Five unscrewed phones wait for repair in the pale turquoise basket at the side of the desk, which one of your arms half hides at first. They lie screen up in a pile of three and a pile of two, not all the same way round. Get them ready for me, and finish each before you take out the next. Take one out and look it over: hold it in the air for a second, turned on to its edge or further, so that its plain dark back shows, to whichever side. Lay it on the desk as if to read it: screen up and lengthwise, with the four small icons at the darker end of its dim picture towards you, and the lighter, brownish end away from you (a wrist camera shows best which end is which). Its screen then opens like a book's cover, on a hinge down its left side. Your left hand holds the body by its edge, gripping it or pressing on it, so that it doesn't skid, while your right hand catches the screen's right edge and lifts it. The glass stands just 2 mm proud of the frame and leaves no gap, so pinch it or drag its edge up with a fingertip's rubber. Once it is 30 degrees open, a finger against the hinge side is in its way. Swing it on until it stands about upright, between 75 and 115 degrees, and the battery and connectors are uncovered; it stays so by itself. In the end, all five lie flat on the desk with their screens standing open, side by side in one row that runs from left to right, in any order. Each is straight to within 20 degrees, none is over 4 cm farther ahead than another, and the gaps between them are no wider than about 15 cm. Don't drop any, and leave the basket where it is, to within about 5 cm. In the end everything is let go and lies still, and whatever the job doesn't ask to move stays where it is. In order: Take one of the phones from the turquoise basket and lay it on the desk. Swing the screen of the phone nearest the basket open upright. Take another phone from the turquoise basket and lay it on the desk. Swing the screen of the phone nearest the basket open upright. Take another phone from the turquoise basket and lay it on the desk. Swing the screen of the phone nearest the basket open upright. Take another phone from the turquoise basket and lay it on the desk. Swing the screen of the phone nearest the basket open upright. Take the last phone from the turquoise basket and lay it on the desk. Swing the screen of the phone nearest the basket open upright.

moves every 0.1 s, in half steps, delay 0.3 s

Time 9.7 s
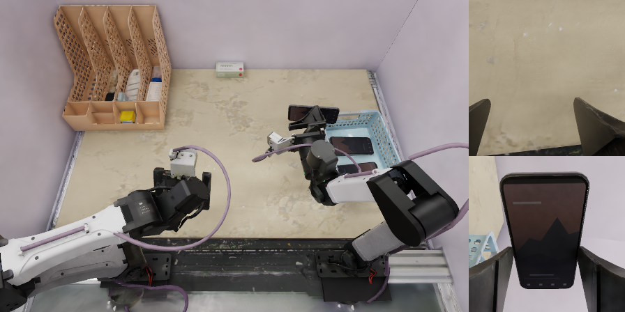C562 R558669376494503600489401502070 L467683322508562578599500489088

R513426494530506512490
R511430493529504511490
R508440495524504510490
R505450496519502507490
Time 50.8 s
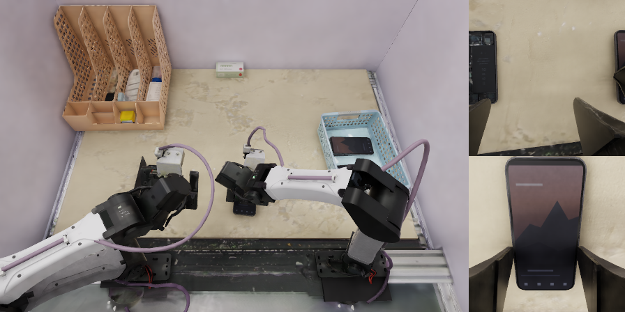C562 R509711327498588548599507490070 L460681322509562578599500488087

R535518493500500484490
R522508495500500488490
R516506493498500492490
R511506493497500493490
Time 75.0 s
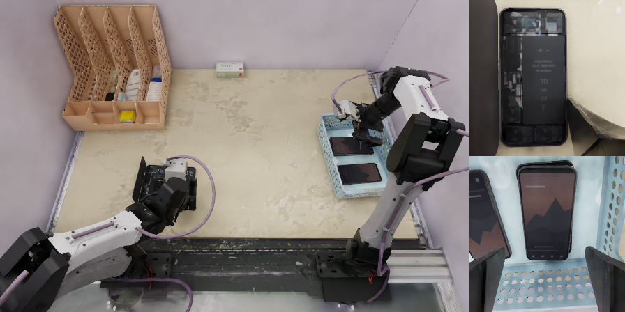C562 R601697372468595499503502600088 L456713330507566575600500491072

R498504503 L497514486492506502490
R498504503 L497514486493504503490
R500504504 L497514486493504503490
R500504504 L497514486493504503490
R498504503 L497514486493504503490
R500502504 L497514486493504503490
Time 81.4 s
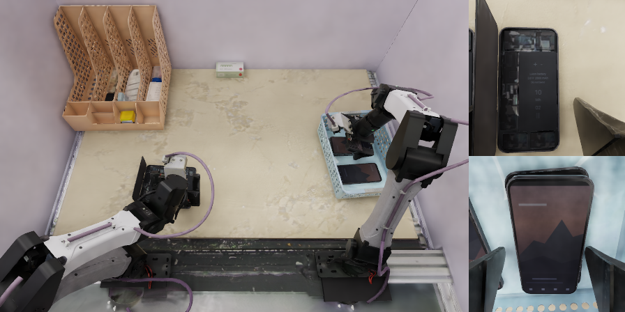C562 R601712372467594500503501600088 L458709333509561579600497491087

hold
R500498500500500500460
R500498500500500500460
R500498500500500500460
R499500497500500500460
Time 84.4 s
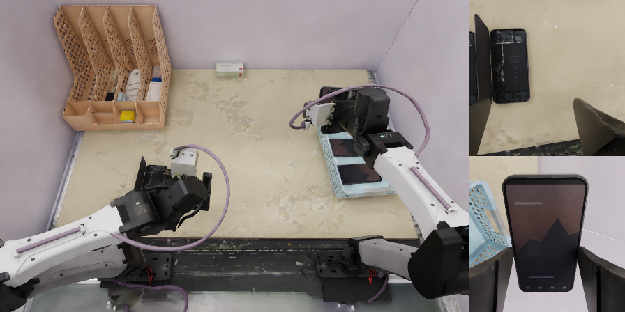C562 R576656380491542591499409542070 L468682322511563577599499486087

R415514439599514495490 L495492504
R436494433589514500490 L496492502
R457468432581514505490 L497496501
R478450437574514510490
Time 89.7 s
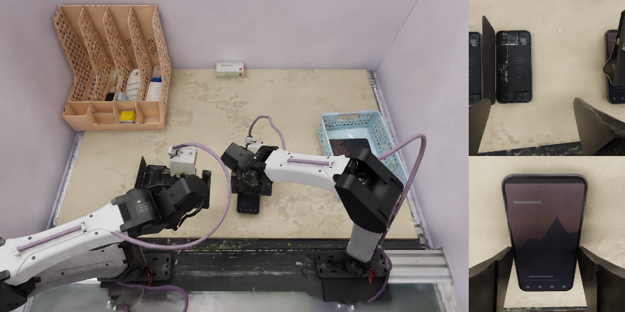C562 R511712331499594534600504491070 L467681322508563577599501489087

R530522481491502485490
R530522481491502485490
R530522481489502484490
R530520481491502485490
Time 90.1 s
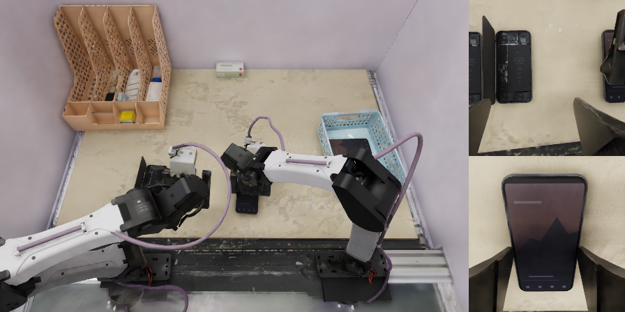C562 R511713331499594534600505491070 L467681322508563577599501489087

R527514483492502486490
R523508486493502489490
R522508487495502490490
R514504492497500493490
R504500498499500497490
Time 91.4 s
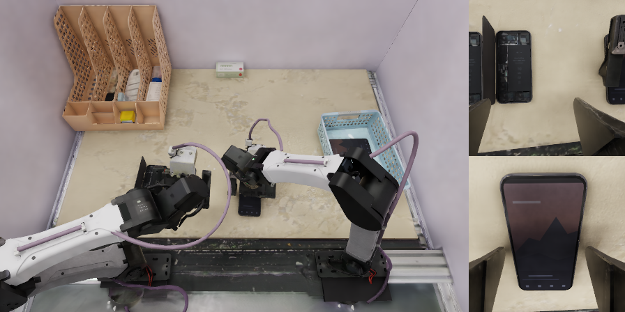C562 R513715330503595531600500491088 L467681322508563577599501489087

R494488506503500502500
R492480509502500504500 L513500501
R493470512501500503500 L528500501
R493462531486500503500 L564500502
R494456548473500502500 L593498505
R501468564458500500500 L619502509507494497500
R514486562447496495500 L629508511508492495500
R519500535448492494500 L629530511509490494500
R517500510452488494500 L632542515510488492500
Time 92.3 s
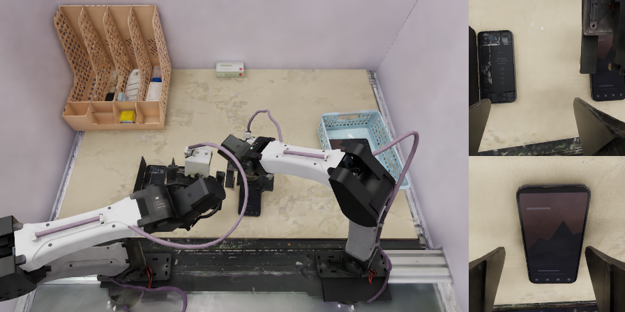C562 R510709338502597525599502487088 L481682321510565575599503485087

R513494487467488496500 L613564515510488492500
R507486481479490499500 L597578514509488494500
R504486482487492502500 L559578515510490492500
R502486489493494503500 L536572515510490492500
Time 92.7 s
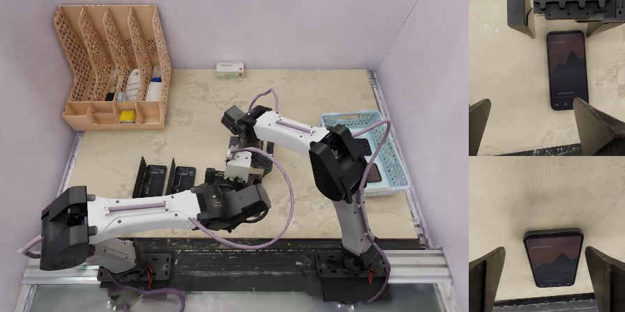C562 R512711346505600504599496486088 L502690322509565576599504485087

R498488496496494502500 L513552513508492491500
R495488497498494503500 L499544509509494494500
R496488500 L487532506505494499500
R497494501 L485520505506496501500
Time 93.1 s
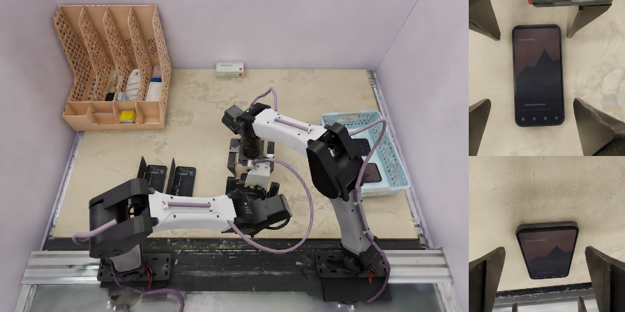C562 R513710344506600500599494488088 L511701322508564577599502487087

R500496500 L484512504505496503500
L481512505504496505500
L476512504505496508500
L475514503505496508500
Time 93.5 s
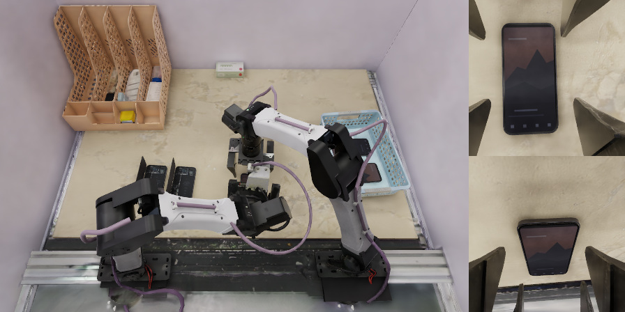C562 R513709344504600499599495491088 L513704323511562577599498488087

L477512503503496507500
L485508502502498504500
L495502501
hold
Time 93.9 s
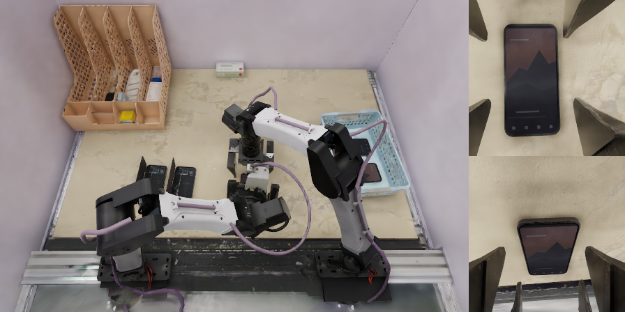C562 R513709344504600498600495491088 L511705323509562578599500489087

hold
hold
hold
L504502500500498500500
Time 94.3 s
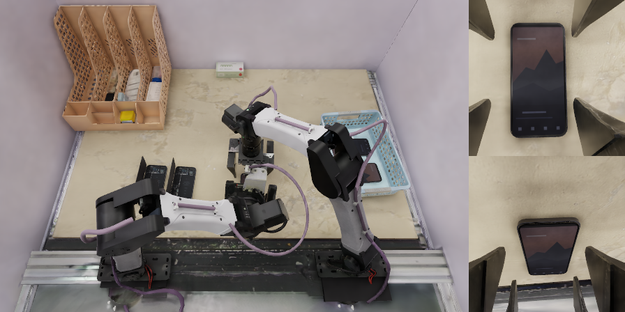C562 R513709344504600498600495491088 L510706323508561579599501489087

L507506500501496498500
L513514498
L515518498
L517512499
L517508499
L516506500501498494500
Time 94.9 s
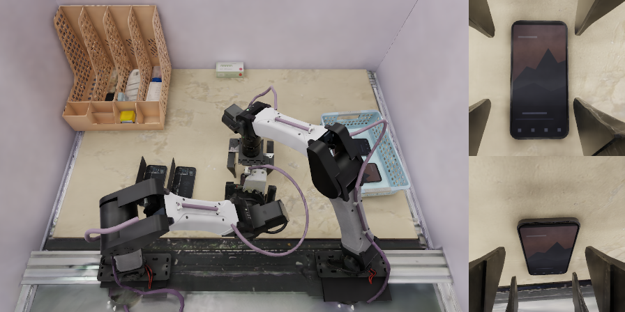C562 R513709344504600498600495491088 L510709323506561579600502491087

L513508501
L512508500
L509508501
L504508500
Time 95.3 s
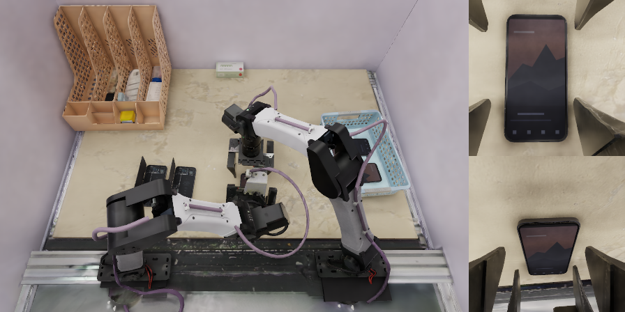C562 R513709344504600498600495491088 L511711323506561579600501492087

L504506500
L501506498
L501504498
hold
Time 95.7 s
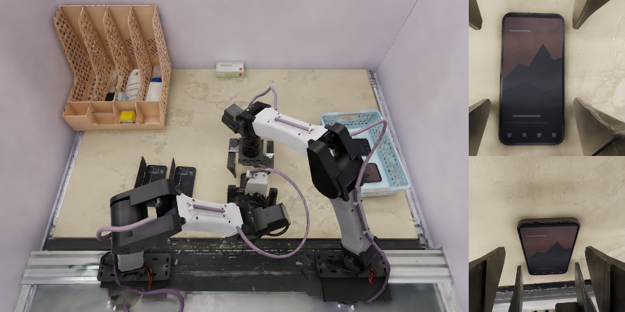C562 R513709344504600498600495491088 L511712323506561579600500492087

hold
hold
hold
hold
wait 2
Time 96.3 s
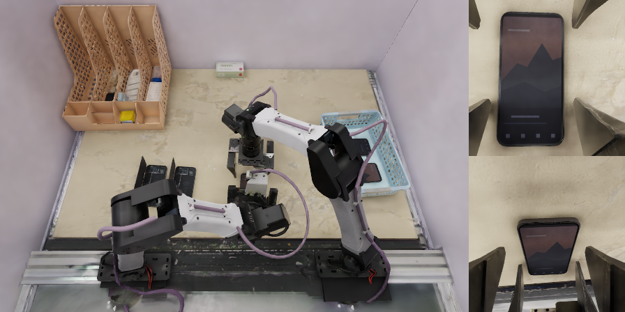C562 R513709344504600498600495491088 L512712323507561579600500492087

L490520489493504507500
R503500499 L479538478484506514500
R505504499502500501500 L470556468476508520500
R509506496 L462572458468510525500
R509516496 L462570458468510525500
R507524500 L464568459471510524500
R503534502 L464566459471510524460
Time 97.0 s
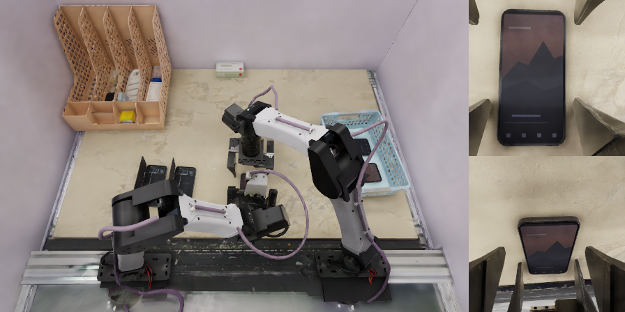C562 R513709343504600499600496491088 L511713323506561579600500492087

R504538500 L464566459471512524460
R504542500 L463566461471512524460
R505542499 L464568459468512525460
R508540498 L464568459468512525460
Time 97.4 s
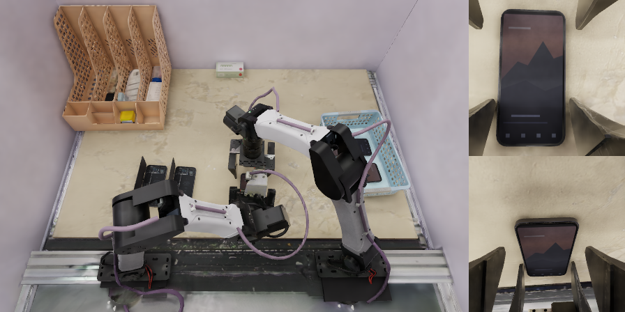C562 R513711343503600500600497491088 L511713323506560580600500493069

R509536496496502495500 L464566459468512525460
R509530496 L465568458468512525490
R508526498 L465566458469512523490
R508526498 L465566458468512525490
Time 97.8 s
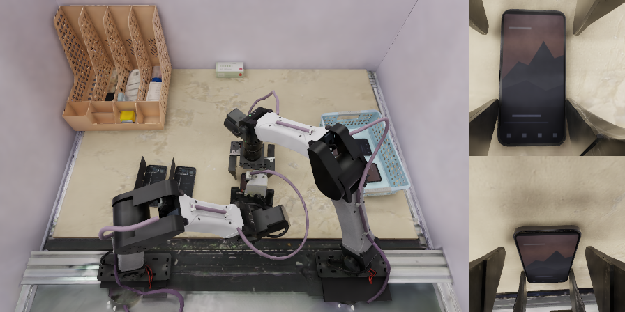C562 R514713343503600500600497491088 L511713323506560580600500493070

R507526497 L464566459468512525490
R508526498 L465566458468512525490
R508526498 L465568458468512525490
R508524495496500495500 L465566458468512525490
R508522495 L465566458468512525490
R508514495 L465566458468512525490
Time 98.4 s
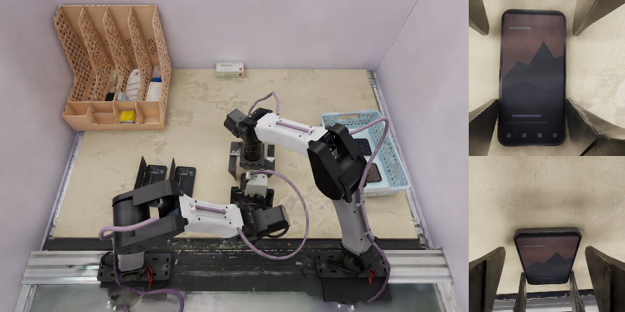C562 R513714343502600501600498491088 L511713323506560580600500493070

R504510498 L465568458468512525490
R504508498 L465568458468512525490
R504510498498500499478 L465566458468512525490
R503510499497500501478 L465566458468512525490
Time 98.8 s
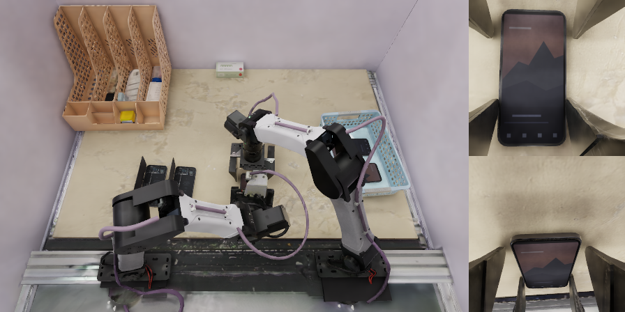C562 R514715343503600500600497491088 L511713323506560580600500493070

R505510499498500496483 L465566458468512525490
R507508497 L465566458468512525490
R505508496500500493500 L465566458468512525490
R507506497500500493500 L465566458468512525490
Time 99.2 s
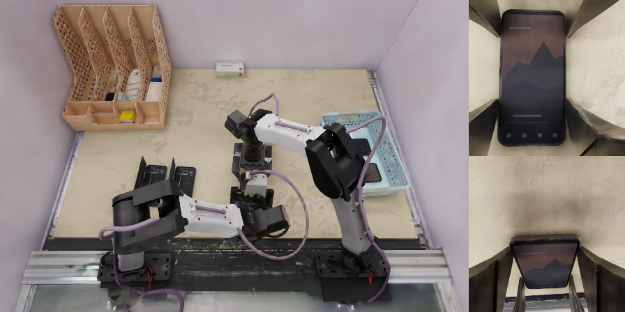C562 R514715343503600500600497491070 L511713323506560580600500493070

R507506497500500488507 L465568458468512525490
R508506498501500487500 L465566458468512525490
R510504499503500483500 L465566458468512525490
R512502500506502478500 L465568458468512525490
R512500500508502475500 L467566459468512525490
R513500501511500471500 L465566458468512525490
R513498501510500469500 L465566458468512525490
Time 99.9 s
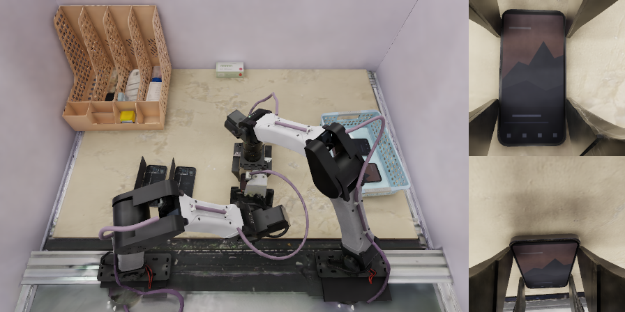C562 R514715343504600499599496491070 L511713323506560580600500493070

R514498499510500469500 L465568458468512525490
R519496500511500462506 L465568458468512525490
R522496499512500461500 L465568458468512525490
R523492497514498454500 L465566458468512525490
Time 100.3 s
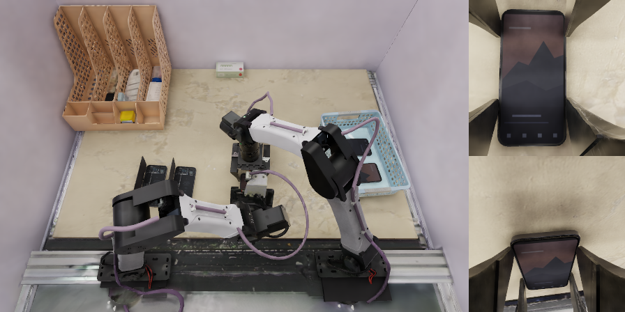C562 R514714343512599502599488490069 L511713323506560580600500493070

R526490495515496448500 L464566459468512525490
R522488495513496447500 L464568459468512525490
R518490494511494448500 L465568458468512525490
R511494497507496458500 L465568458468512525490
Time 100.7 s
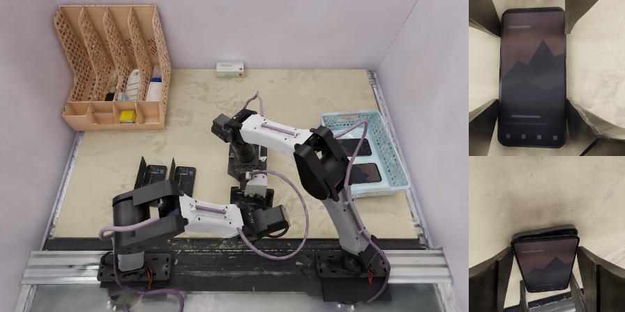C562 R514713343525597506596475491070 L511713323506560580600500493070

R505500499505496468500 L465566458468512525490
R504506500503498480500 L465566458468512525490
R501510503503498488500 L465566458468512525490
R503510502504498490514 L465568458468512525490
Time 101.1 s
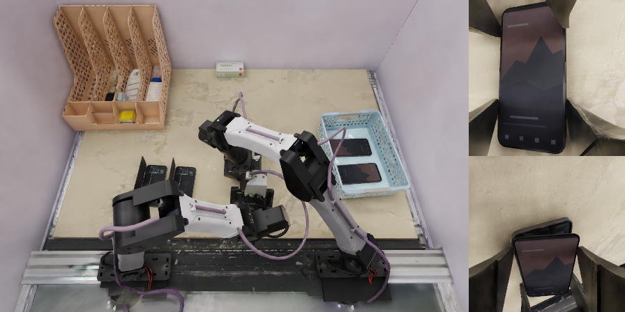C562 R513711343541591510591460492070 L511713323506560580600500493070

R504510500504498490508 L465568458468512525490
R496502502502496497509 L465566458468512525490
R482496503501496505500 L465566458468512525490
R464482513502492534505 L465566458468512525490
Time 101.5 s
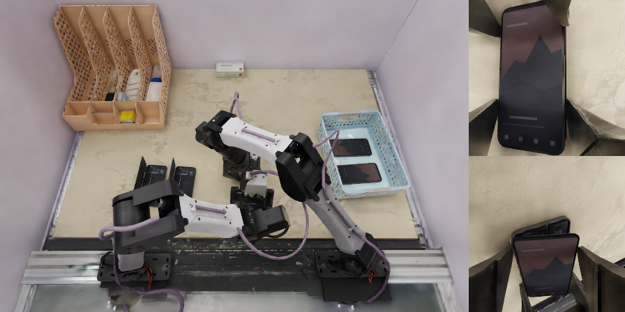C562 R514710343545589510589456492080 L511713323506560580600500493070

R445466521504490563505 L465566458468512525490
R442454523505486604500 L465568458468512525490
R437438527504484639500 L464566459468512525490
R452422529507482654500 L465566458468512525490
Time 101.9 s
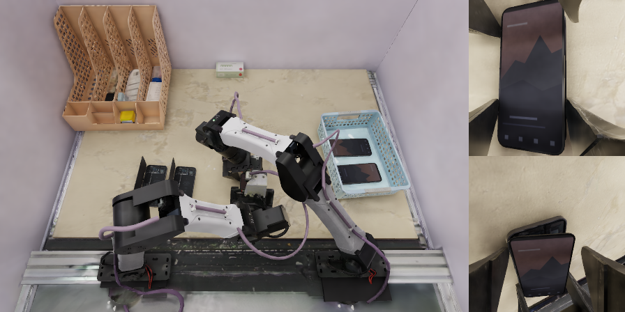C562 R514711343541590511591459495082 L511713323506560580600500493070

R452406536511482662500 L465566458468512525490
R467418531513482651485 L465566458468512525490
R478438521512482638485 L464566459468512525490
R481458512511484605480 L464566459468512525490
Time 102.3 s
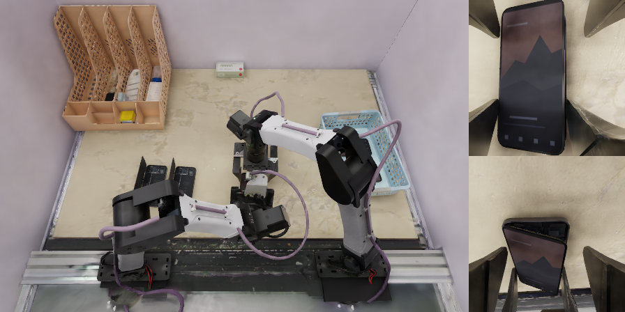C562 R518709342487599505599513491084 L511713323506560580600500493070

R483468508511488577490 L465566458468512525490
R474460512515490549493 L465566458468512525490
R473466507516488528500 L465566458468512525490
R477468507515490518500 L465566458468512525490
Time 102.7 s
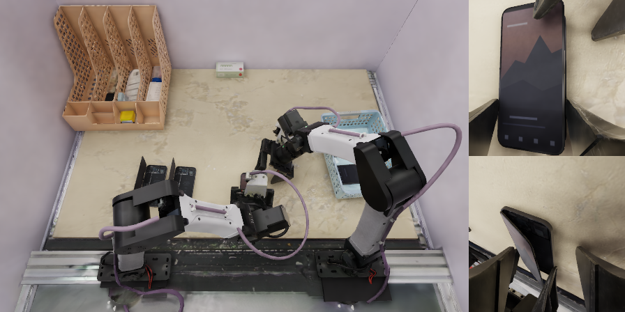C562 R524712343444583503581556484061 L511713323506560580600500493070

R480468506512490515500 L465566458468512525490
R481468505513490513500 L465566458468512525490
R481468505512492512500 L465566458468512525490
R481468505512492512500 L465566458468512525490
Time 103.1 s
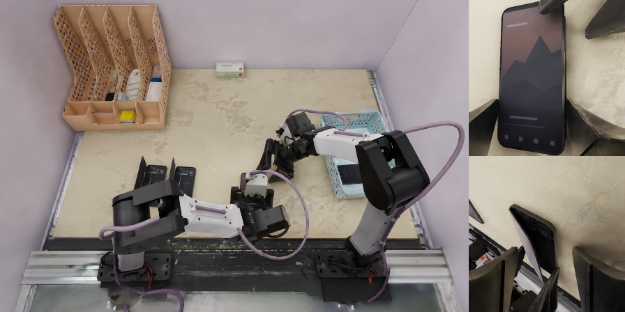C562 R522711343438578504577562485060 L511713323506560580600500493070

R482468506512492512500 L465568458468512525490
R482470503512492512500 L465566458468512525490
R485470502510492511500 L465568458468512525490
R487474502506494509500 L465566458468512525490
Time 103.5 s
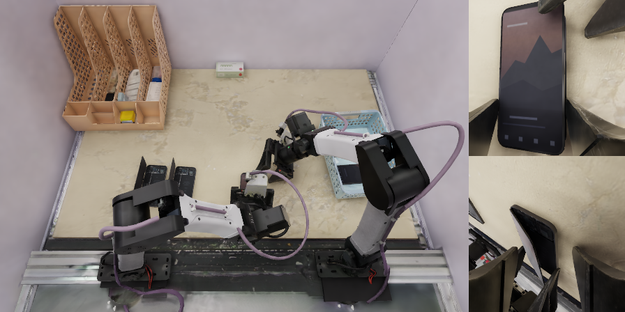C562 R522711344437578505577563487060 L511713323506560580600500493070

R491484499503496507500 L465568458468512525490
R496494500 L465566458468512525490
L465566458468512525490
L465568458468512525490
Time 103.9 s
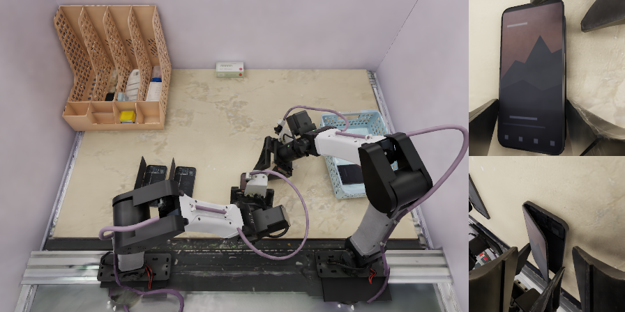C562 R520708344434575506574567492060 L511713323506560580600500493070

L465568458468512525490
L465566458468512525490
R485502493501498498500 L473570456466512521490
R470502484501496498500 L481572451464514518490
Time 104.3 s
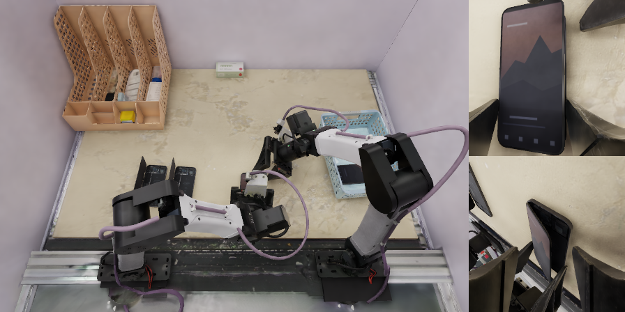C562 R520707343433574505574567492060 L511713323506560580600500493070

R459502479 L481572451464514518504
R456502480 L481572451465514519500
R468494495499506497500 L478572451465514519500
R479488504499508495500 L478574451465514519500
R488480512499510495500 L475574452465514519500
R487470518500508496500 L475574452465514519500
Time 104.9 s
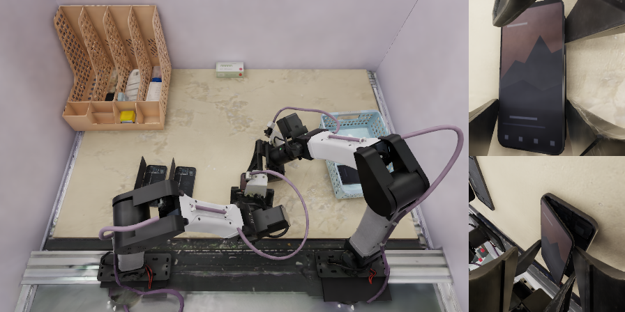C562 R512707339432573502573568497060 L511713323506560580600500493070

R481460519502508497500 L478574451465514519505
R478454517502508497500 L476574450464514520500
R472450516502508497500 L475574452464514520500
R465446516503506499500 L475574452465514519500
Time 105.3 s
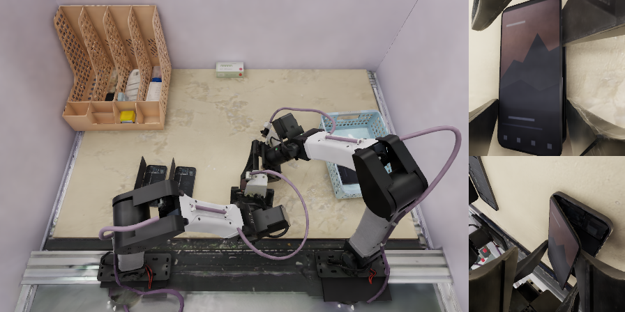C562 R511705339433574501574567495060 L511713323506560580600500493070

R462448517504506500500 L476574450465514519500
R462454517503506502500 L476574450464514520500
R461464518503506502500 L476574450464514520506
R454464519504506505500 L476574450464514520500
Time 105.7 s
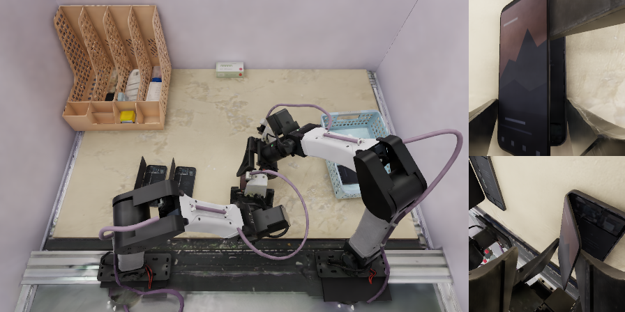C562 R507701339434575501575566495060 L511713323506560580600500493070

R449470518503506507500 L475574452464514520500
R451480519502506504500 L476574450464514520500
R457488521500506504500 L476574450464514520500
R460494520500506504500 L476574450464514520500
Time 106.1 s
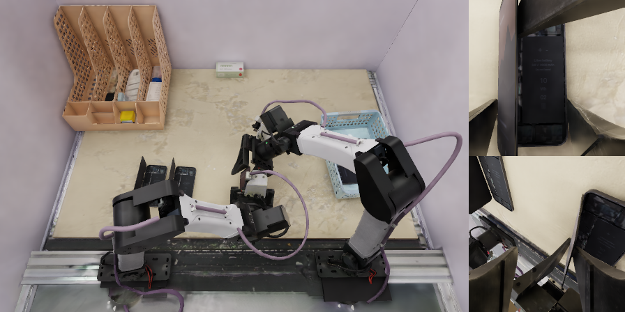C562 R503698339435576502576565496060 L511713323506560580600500493071

R471500520500506504500 L476574450464514520500
R484502518501506503500 L476574450464514520500
R486502519501506503500 L476574450464514520500
R484502518 L476574450464514520500
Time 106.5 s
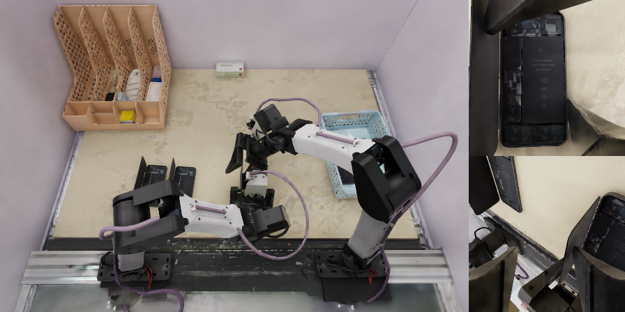C562 R500696339435576502576565495061 L511713323506560580600500493072

R484502518 L476574450462514519500
R486502519 L476574450464514520500
R487502518 L476574450464514520500
R484502518 L476574450464514520500
R485502517 L476574450464514520500
R488502516 L476574450462514519500
R492500514505500503500 L476574450462514519500
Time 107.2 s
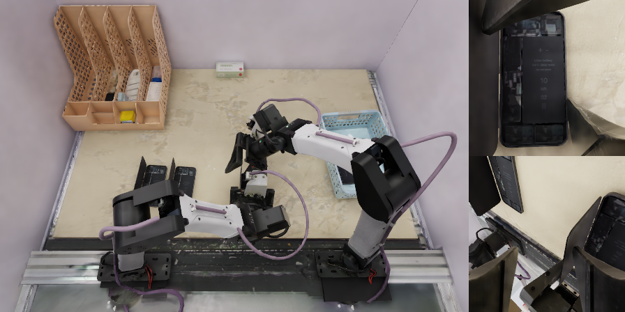C562 R499697340435576502575565493061 L511713323506560580600500493072

R492500514505500503500 L476574450462514519500
R504496516505500503500 L476574450462514519490
R515492521505500503500 L476574450462514519490
R550476530505500503500 L483554462472510516490
R582460538505500503500 L488534474482508510490
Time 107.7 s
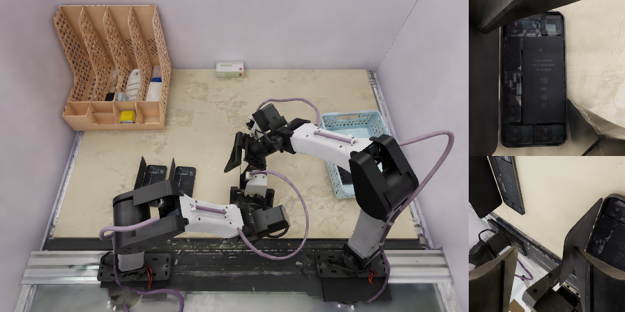C562 R499697340435576502575565492061 L511713323506560580600500493072

R637446548507496500500 L494514487490504505490
R680438539506490494500 L501492498499502502490
R707430526515472488500 L500476496
R718424516521456485500 L500460496
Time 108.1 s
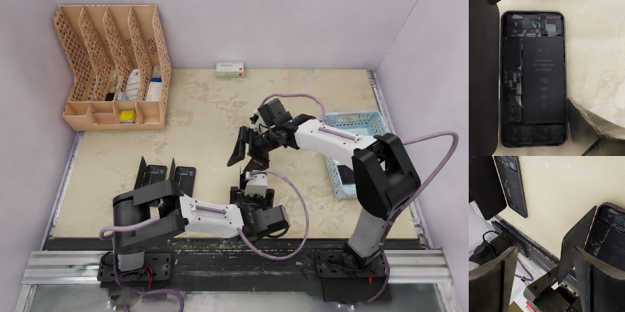C562 R505694348433574506573568493061 L511713323506560580600500493072

R719440502532432478515 L489444498
R716460491537414471515 L478426501
R712496482535398463523 L451428508494504499490
R714518476532390459512 L426436513491504495490
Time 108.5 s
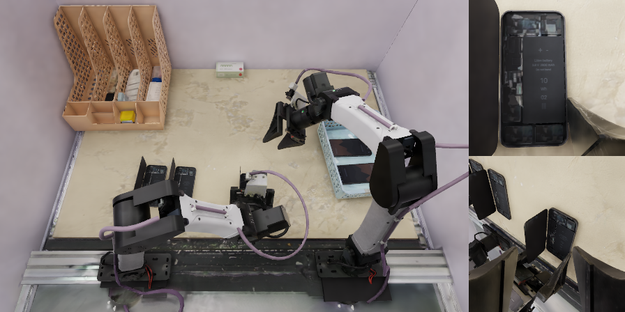C562 R536681364436575516577563509063 L510712322504560580600502493072

R720522477534384455511 L397458519488506500490
R729516483537378455500 L384474525487506502490
R714508480543372453500 L397480524488508500490
R692508477545368450500 L410480520490512496490
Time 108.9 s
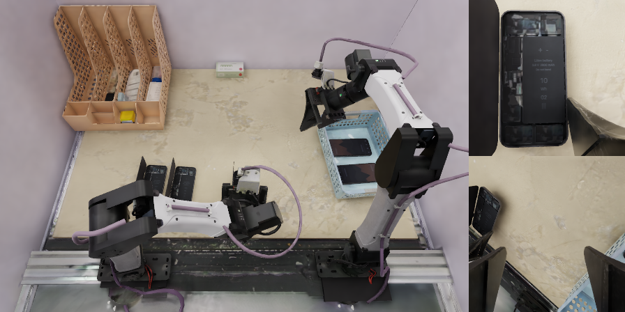C562 R564679372444582513574543552086 L500705323504562578600502493072

R648518464532370456500 L442482518493512493490
R612526458518378462500 L466488514495512492490
R568550457505398473500 L496500510497512493490
R538576453494420480500 L512514507498512492490
